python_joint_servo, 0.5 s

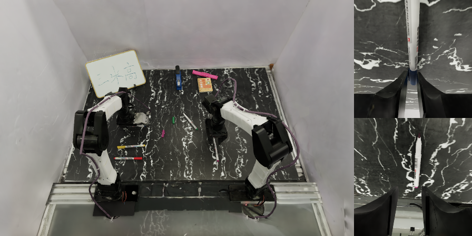R joints 29 100 71 -63 -2 26, 227 -154 63, -3 2 -100, 6 -100 -2, 36. L joints -4 108 72 -53 1 87, 344 311 22, 4 -2 -100, -100 2 -4, 13. Camera -170 0 954, 51 3 -86, 0 -100 -3
right.servo_j([0.508, 1.742, 1.237, -1.091, -0.035, 0.446])
right.gripper.move(0.036)
left.servo_j([-0.078, 1.887, 1.258, -0.918, 0.019, 1.525])
left.gripper.move(0.013)

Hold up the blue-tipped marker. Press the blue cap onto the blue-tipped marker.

right.servo_j([0.499, 1.731, 1.240, -1.102, -0.003, 0.455])
left.servo_j([-0.081, 1.899, 1.245, -0.944, -0.005, 1.496])
left.gripper.move(0.040)
